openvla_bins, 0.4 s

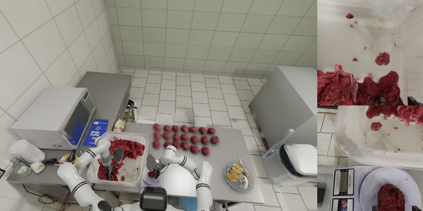R -23 470 1053, -27 63 72, -1 -76 66, 66. L -342 493 1051, -3 83 55, -5 55 -83, 44. Camera 1200, 2 -65 -76

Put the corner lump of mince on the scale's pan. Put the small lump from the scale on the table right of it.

118 145 146 128 128 128 255 128 144 138 126 129 129 153
